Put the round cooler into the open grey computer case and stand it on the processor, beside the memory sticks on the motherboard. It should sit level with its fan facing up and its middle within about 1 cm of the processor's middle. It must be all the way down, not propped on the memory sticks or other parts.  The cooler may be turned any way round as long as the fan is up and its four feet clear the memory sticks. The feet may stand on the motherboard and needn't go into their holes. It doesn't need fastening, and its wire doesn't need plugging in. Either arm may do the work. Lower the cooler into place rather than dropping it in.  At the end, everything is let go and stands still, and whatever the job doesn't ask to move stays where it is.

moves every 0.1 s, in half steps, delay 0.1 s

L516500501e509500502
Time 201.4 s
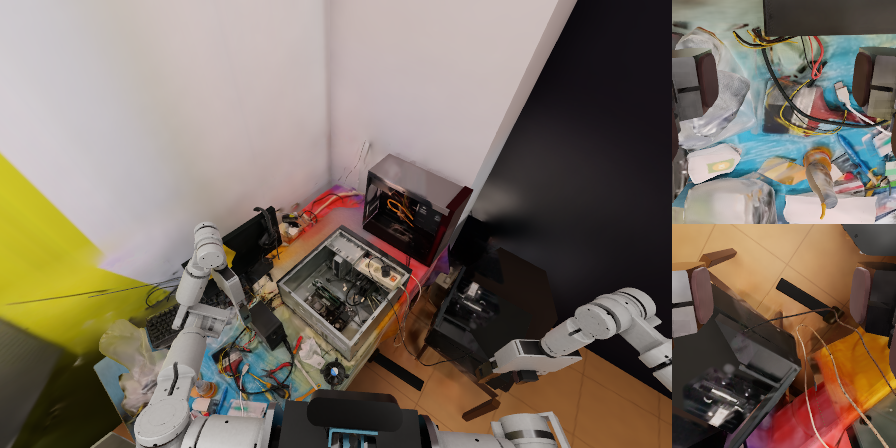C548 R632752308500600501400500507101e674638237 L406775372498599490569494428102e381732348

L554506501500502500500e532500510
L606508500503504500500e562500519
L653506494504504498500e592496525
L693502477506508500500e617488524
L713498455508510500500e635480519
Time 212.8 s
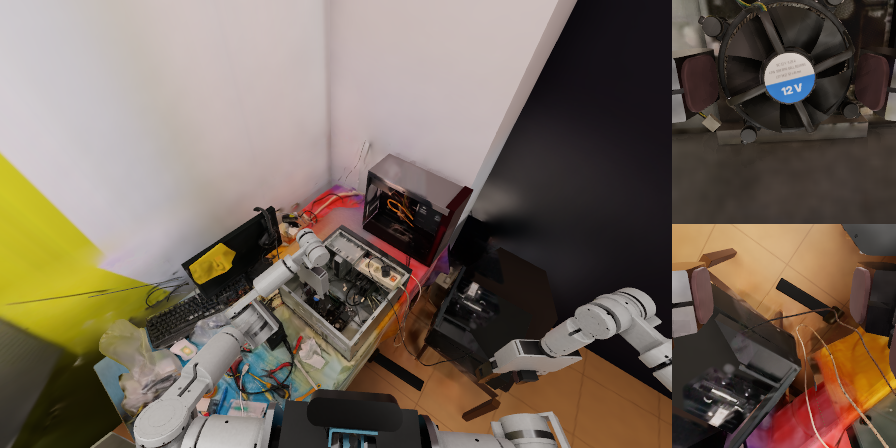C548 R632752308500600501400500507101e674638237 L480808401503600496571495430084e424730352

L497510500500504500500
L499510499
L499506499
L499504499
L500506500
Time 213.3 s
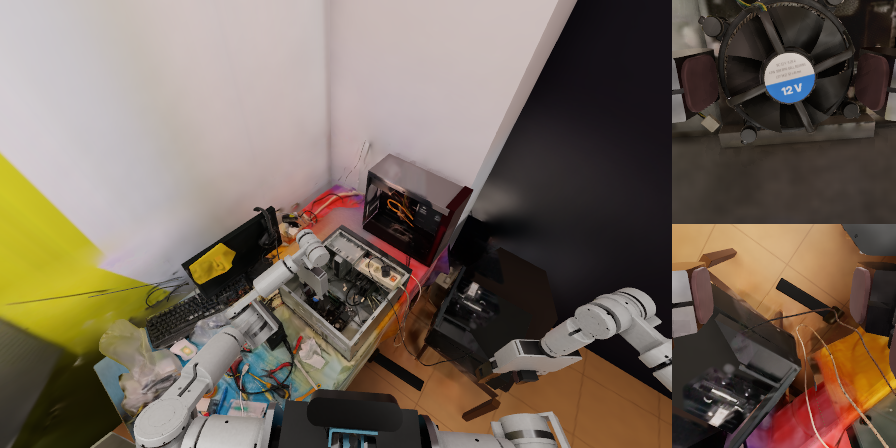C548 R632752308500600501400500507101e674638237 L480810401503600496570495429084e423730352

L500508500
L500506500e492494503
L500506500e490494505
L497506500
L500504500
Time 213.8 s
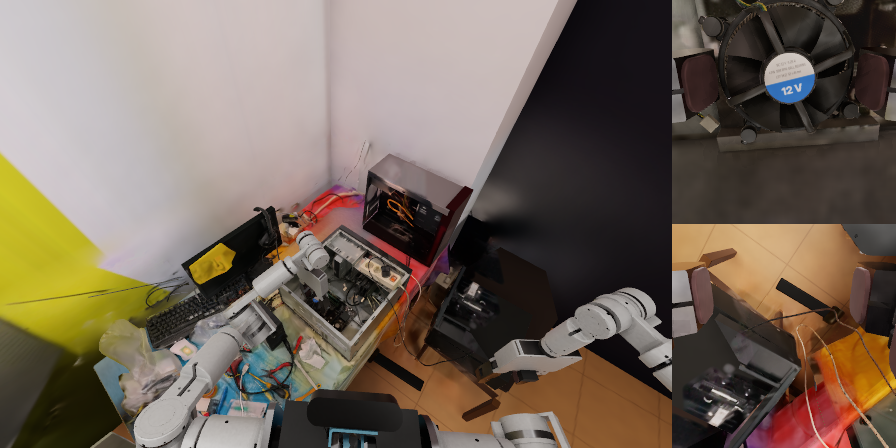C548 R632752308500600501400500507101e674638237 L480812401503600496570495429084e422730352

L500504500
L500504500
L500504500
L500506500
L500506500
L499506499
L500504500
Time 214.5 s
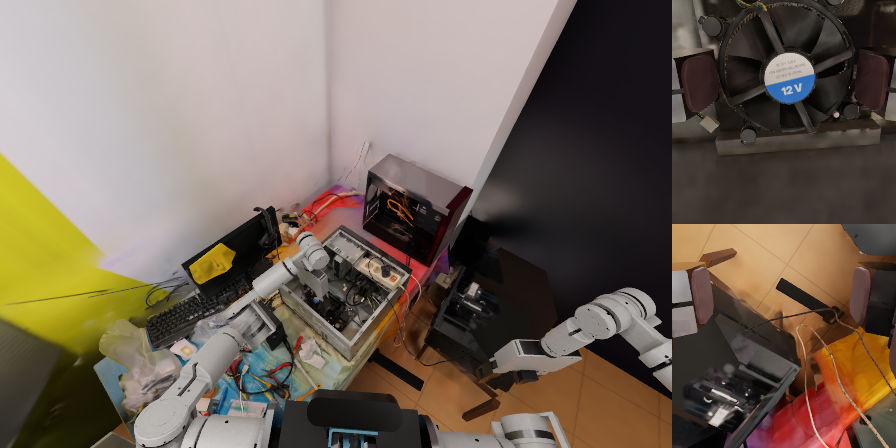C548 R632752308500600501400500507101e674638237 L480813401503600496570495429084e422731352

L500504500
hold
hold
hold
hold
L500500500500500500522
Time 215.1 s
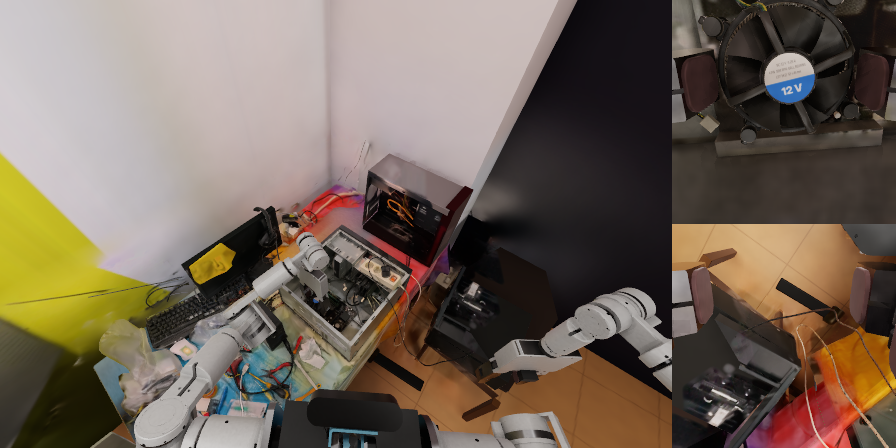C548 R632752308500600501400500507101e674638237 L480814401503600496570495429084e422731352

L500498500500500500522
L500498500500500500505
hold
hold
hold
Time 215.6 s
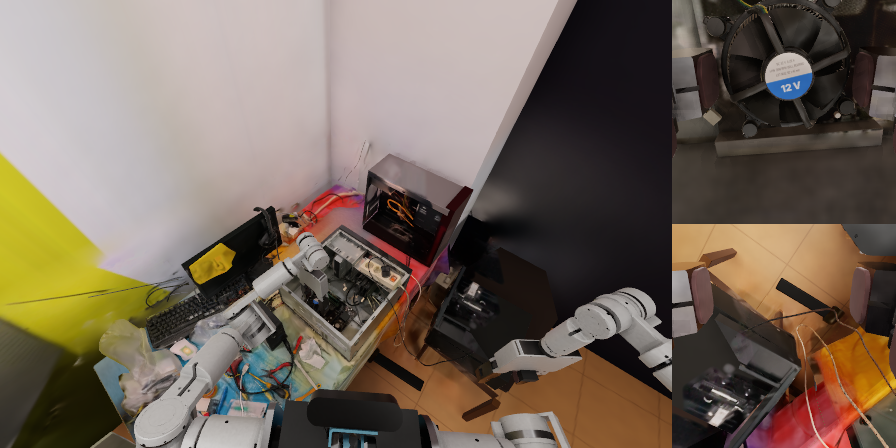C548 R632752308500600501400500507101e674638237 L480814401503600496570495429101e422731352

hold
hold
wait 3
L506456505504500498500e502484504
L518360516512500492500e500456511
L519294520522500488500e501434514
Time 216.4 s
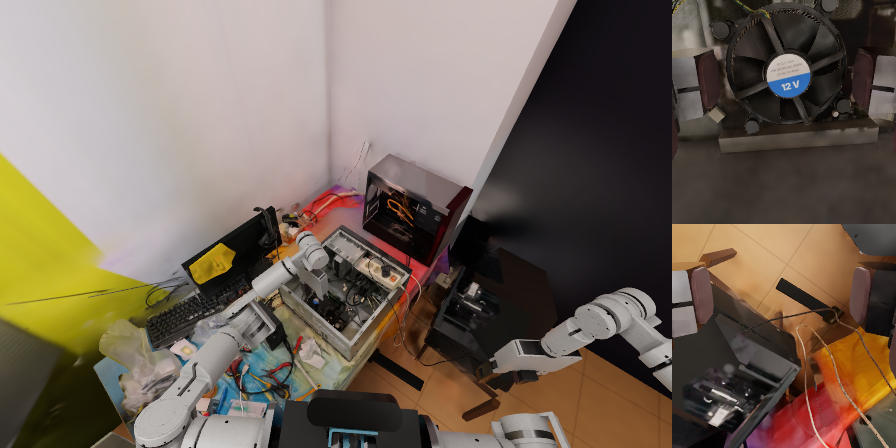C548 R632752308500600501400500507101e674638237 L480806403504600499570496429101e422729352

L512326514521502489500e499446510
L506422505510502495500e499474504
L501484501
hold
hold
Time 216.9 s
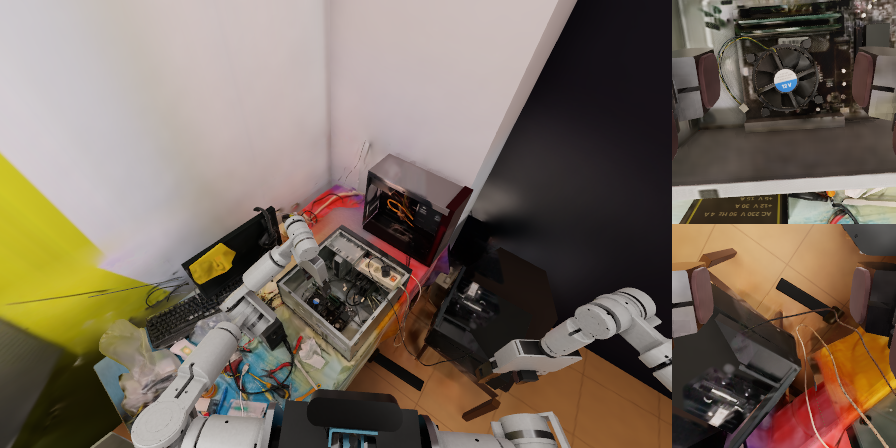C548 R632752308500600501400500507101e674638237 L483779405510599509569500428101e422720354

hold
hold
hold
hold
hold
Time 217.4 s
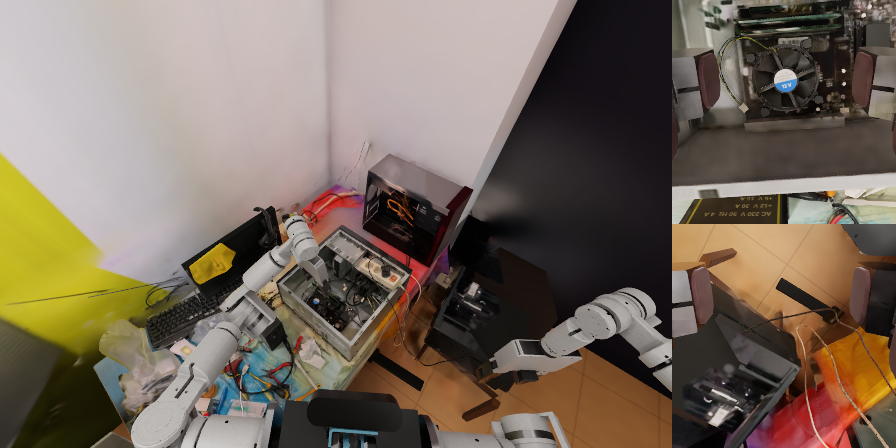C548 R632752308500600501400500507101e674638237 L483779405510599509570500428101e422720354

hold
hold
hold
hold
hold
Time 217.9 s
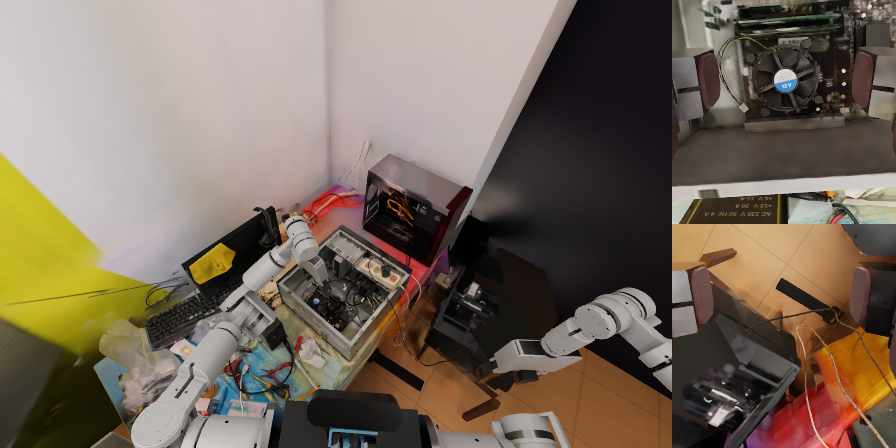C548 R632752308500600501400500507101e674638237 L483779405510599509570500428101e422720354

done
